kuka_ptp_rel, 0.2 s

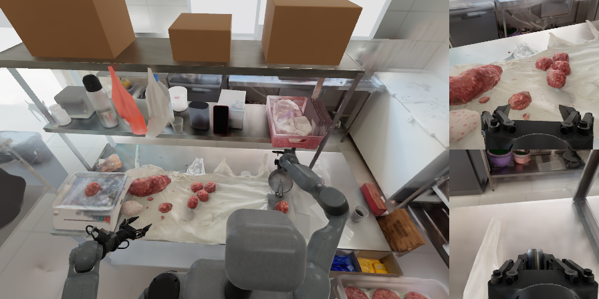R joints 37 56 -91 54 131 -29 23, 817 -310 79, 64 -4 -77, -8 -100 -1, 26. L joints 133 -48 -113 -123 -53 34 49, 302 439 192, 76 -33 -56, -40 -92 -1, 83. Camera -116 35 1145, 70 2 -72, 5 -100 1

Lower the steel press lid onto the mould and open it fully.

R: PTP_REL {A1 -1.31, A2 1.97, A3 -0.13, A4 -3.73, A5 0.76, A6 -2.51, A7 -0.85}
R: GRIP(0.0)
L: GRIP(83.8)
